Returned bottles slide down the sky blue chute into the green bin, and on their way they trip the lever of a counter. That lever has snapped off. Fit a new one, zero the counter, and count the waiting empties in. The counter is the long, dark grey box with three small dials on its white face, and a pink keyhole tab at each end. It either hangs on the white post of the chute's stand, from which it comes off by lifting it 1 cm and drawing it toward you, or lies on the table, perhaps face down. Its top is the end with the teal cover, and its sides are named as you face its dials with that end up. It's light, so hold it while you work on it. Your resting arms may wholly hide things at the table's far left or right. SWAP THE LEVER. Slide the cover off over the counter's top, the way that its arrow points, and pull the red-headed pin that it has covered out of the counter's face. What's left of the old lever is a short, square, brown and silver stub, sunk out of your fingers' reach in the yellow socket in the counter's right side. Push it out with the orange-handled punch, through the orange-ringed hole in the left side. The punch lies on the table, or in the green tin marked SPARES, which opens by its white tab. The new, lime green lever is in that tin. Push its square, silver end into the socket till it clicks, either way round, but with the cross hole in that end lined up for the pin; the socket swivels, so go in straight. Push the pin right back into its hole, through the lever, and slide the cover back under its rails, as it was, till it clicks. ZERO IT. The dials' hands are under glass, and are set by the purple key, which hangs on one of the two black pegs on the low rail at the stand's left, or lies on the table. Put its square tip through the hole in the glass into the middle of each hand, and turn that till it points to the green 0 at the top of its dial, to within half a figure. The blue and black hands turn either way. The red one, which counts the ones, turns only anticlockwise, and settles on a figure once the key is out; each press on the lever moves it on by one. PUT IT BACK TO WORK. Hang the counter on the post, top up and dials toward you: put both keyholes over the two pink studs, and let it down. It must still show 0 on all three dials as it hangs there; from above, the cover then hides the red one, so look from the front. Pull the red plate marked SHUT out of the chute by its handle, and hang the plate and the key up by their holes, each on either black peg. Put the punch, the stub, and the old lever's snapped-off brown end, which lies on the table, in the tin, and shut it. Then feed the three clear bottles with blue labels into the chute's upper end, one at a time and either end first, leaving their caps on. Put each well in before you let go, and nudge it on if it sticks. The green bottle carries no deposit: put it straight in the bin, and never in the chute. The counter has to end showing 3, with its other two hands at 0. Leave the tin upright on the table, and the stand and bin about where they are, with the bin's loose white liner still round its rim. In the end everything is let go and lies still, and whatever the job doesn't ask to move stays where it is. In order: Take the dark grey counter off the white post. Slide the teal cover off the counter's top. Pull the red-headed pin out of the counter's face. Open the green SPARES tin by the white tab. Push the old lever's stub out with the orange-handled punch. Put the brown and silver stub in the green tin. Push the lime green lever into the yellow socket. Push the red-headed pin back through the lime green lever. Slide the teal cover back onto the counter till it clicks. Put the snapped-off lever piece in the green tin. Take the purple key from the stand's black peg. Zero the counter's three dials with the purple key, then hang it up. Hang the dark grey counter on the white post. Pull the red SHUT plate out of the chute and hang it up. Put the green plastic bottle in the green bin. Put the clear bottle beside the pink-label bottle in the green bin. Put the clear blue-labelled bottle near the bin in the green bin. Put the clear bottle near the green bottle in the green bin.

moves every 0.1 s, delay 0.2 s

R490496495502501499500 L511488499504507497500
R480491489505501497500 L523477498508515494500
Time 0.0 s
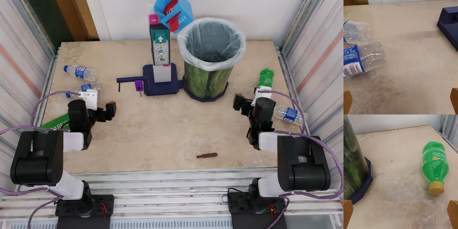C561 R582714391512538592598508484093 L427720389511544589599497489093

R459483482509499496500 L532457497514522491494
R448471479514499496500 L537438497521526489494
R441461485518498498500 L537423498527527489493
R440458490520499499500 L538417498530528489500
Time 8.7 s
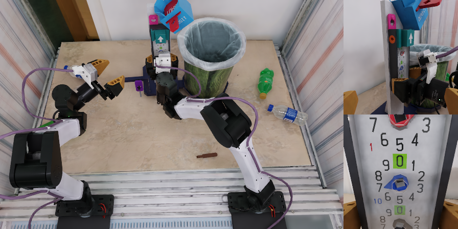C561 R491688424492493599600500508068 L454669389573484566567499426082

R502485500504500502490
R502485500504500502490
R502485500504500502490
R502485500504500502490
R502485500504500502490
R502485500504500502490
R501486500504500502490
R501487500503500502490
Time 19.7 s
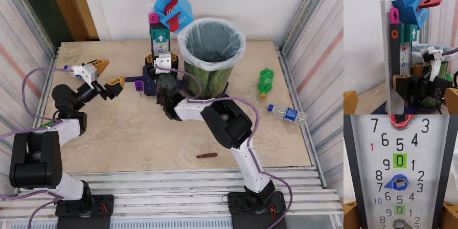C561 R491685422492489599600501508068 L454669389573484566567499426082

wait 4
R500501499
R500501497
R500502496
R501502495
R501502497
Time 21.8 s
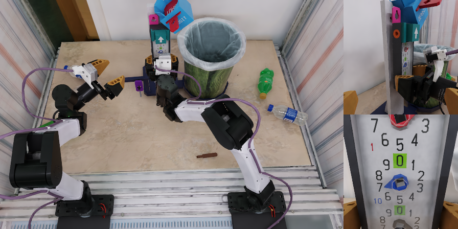C561 R491685420492489599600502508068 L454669389573484566567499426082

R500504497
R500505494499499499490
R500508490
R499510487
R498510479
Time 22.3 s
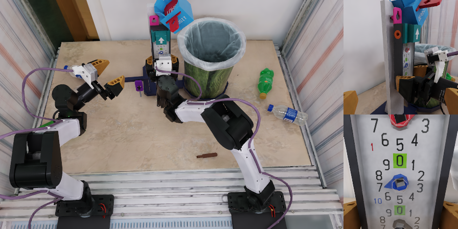C561 R492685419492489599600501508068 L454669389573484566567499426082

R497509472498499499490
R497510466496498497490
R496511464495496495490
R495522472490493487490
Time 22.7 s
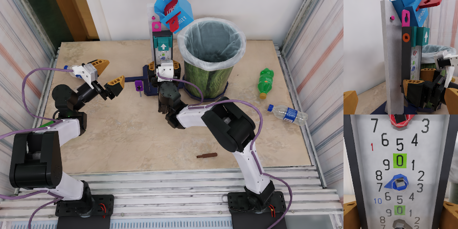C561 R494687413493489599600502507068 L454669389573484566567499426082

R493535480484490479490
R491546485479486472490
R489557485474482465490
R490563481471478462490
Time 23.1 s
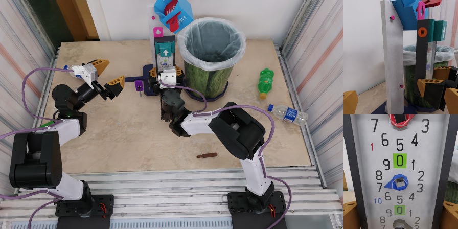C561 R496684404491491599600500509068 L454669389573484566567499426082

R492566478469477461490
R499567475469477462490
R505567473468477462490
R510566468468476463490
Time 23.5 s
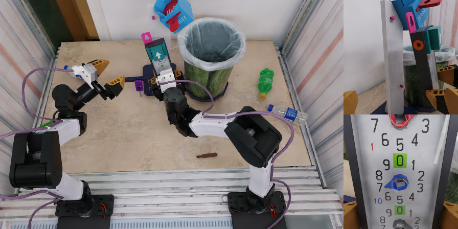C561 R495688399478510597595479524068 L454669389573484566567499426082

R513565465468476463490
R516563461468475464490
R519561458468474465490
R522558456468474467490
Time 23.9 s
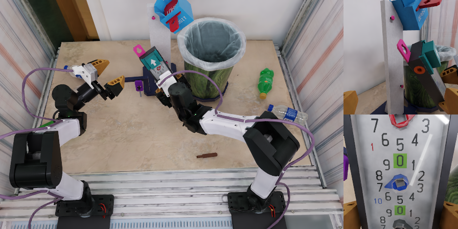C561 R499694394468535588581462545068 L454669389573484566567499426082

R524553455468475469490
R525547456468475470490
R526541457468475472490
R526535460469475474490
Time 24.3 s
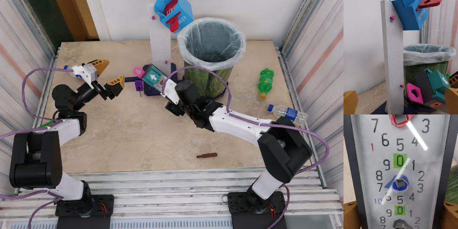C561 R506704386467561572559453566068 L454669389573484566567499426082

R528533460469475475490
R529534460467475476490
R529537459466475476490
R529543460463475477490
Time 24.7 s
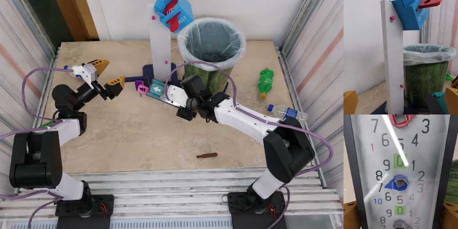C561 R514708381471578555535455582068 L454669389573484566567499426082

R529553459459475477490
R528560461458477478490
R527560463459478481490
R521558463462484485490
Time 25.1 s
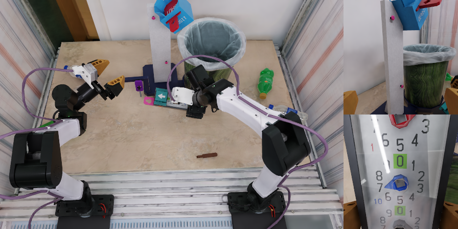C561 R521711381479590538512464592068 L454669389573484566567499426082

R517557463465489489490
R511554462470492493490
R507552462473494495490
R506549461475496496490
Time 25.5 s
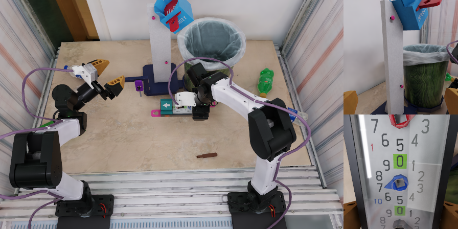C561 R526722382488597523498477597068 L454669389573484566567499426082

R506552460475497497490
R508553458475498496490
R508552457474498496490
R508544458475498497490
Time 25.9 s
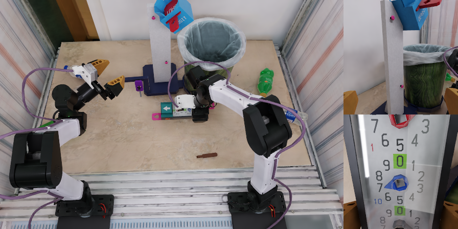C561 R526728383488597521495478597068 L454669389573484566567499426082

R507538459476498497490
R508535458476498497490
R508534457475498497490
R509534456475498496490
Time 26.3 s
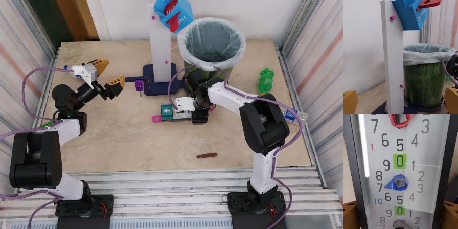C561 R526731383488597521495478597068 L454669389573484566567499426082

R509534455474498496490
R510532457476498496490
R511524459478499496490
R511514465482499496490
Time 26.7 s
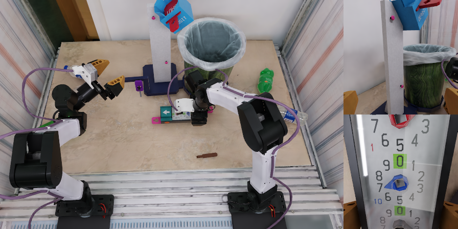C561 R525735382487598517495482598068 L454669389573484566567499426082

R510507471486500496490
R511507471486500495490
R511507472486500495490
R511506472487500495490
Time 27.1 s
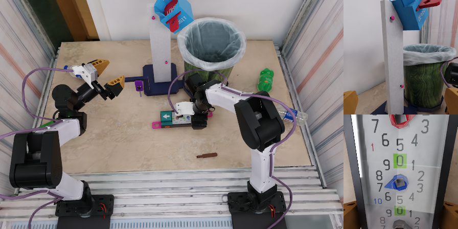C561 R525738379487598512493487599068 L454669389573484566567499426082

R510506476489501495490
R509504483492501495490
R509504486494501495490
R509503489495501495490
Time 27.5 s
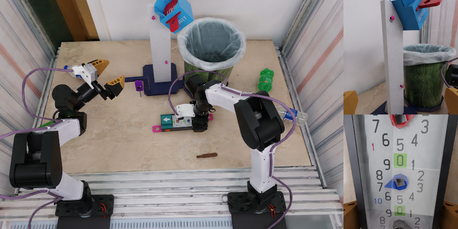C561 R526739376487599505493494600068 L454669389573484566567499426082

R509503492497500495490
R508502496499500496490
R507502500500499496490
R506501501501499496490
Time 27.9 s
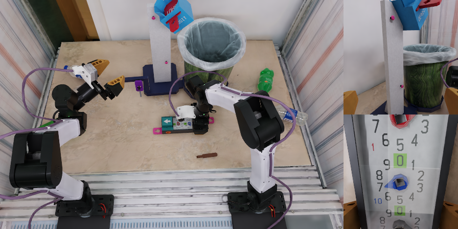C561 R527739372487599500495500600068 L454669389573484566567499426082

R505501501501499496490
R504501501501499497490
R505501502501499497490
R505501502501499497490
R505501501501499497490
R504501501501499497490
R504501501501499497490
R504501501
R504501501
R504501501
R502501501
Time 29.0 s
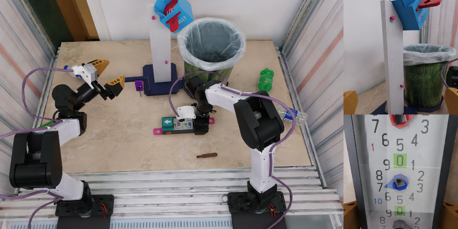C561 R527739372488599499494500600068 L454669389573484566567499426082

R502501501
R501501502
R501501501
hold
R501501501
R501501501
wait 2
R501501501500500500523 L514518500496503507494
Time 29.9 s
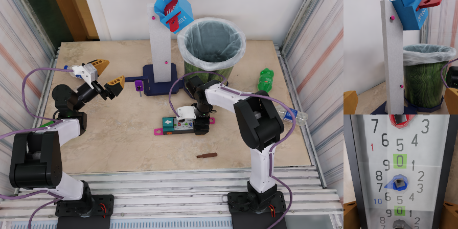C561 R528739372490599500494500600068 L454669389573484566567499426082

R501501501500500500523 L528536500492506515494
R495497499499500510521 L547552494489513523489
R480488499498500526500 L558558489489517528492
R476481501499501535500 L559561481490521530489
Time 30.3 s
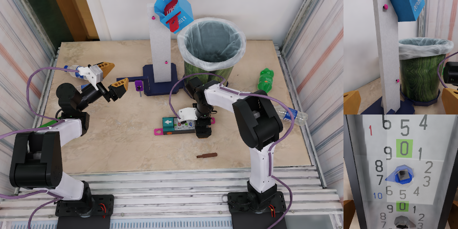C561 R531741372497600499492501600089 L459674389577492564564500423074

R476478501498501539500 L556566474490523531493
R476476501499501541500 L548574469489524531494
R475474503500500542500 L542577465488525532500
R475473503501500542500 L531576465489525531500
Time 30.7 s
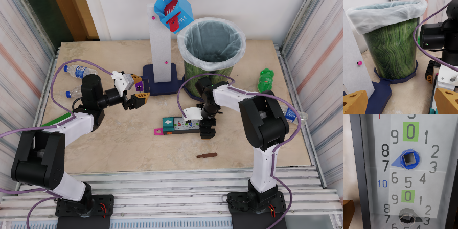C561 R533741371481598496493503600090 L479690383588519544544506410062

R476471504502499542500 L522574466490524530500
R477470504503499542500 L513565475491518525500
R479469505503499542500 L509555482493514521500
R481468506504499542500 L506541489495509514500
